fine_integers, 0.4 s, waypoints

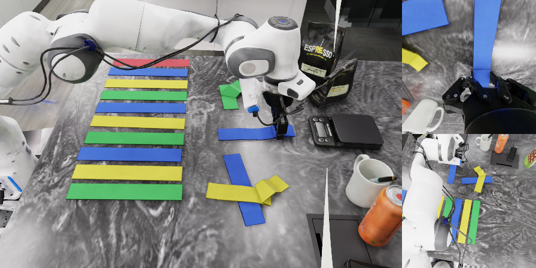R 809 -76 20, 14 0 -99, 13 99 2, 50. Camera 472 -766 711, 11 71 -70, 99 -14 1
80877,-7629,2003,2039,29893,104,4986

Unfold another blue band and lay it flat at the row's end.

82508,-7917,1701,1981,29389,-212,994
